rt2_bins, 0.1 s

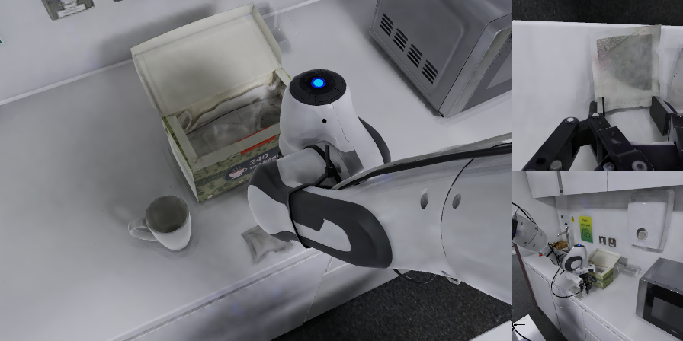R 486 12 13, -1 -2 -100, -6 100 -2, 52. Camera 178 233 785, 46 -20 -86, -40 -92 0

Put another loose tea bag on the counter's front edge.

0 128 128 128 128 128 128 63
